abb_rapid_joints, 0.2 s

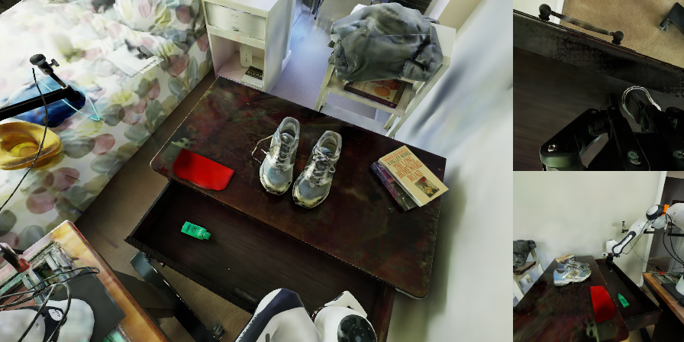R joints -79 60 34 -96 -51 140 -50, 438 -473 -111, 0 -1 -100, -55 84 -1, 22. Camera 378 -298 709, 35 30 -89, 66 -75 1
MoveAbsJ [-79.2,59.9,34.3,-96.2,-50.9,139.8,-50.2], vmax, fine, tool0;
g_MoveTo 21.5;

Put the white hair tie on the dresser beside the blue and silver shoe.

MoveAbsJ [-79.4,60.2,34.6,-96.3,-50.7,139.5,-50.3], vmax, fine, tool0;
g_MoveTo 0.0;
